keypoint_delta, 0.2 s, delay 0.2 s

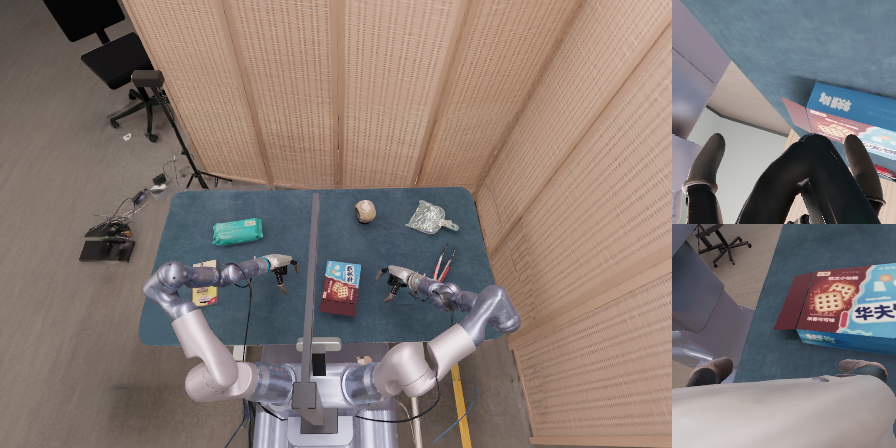R 184 1259 470, -70 60 -38, -19 37 91, 97, tips -10 68 139, -19 154 143, -23 81 89, -39 73 79, -55 74 71. L -155 1253 499, 65 57 -50, 33 37 87, 96, tips 29 66 138, 42 150 141, 34 79 81, 48 76 68, 58 79 49. Camera 1383, 1 86 51, 100 -1 0

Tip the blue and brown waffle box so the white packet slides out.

R487523518501471489493488469 L538522521503491468488471484
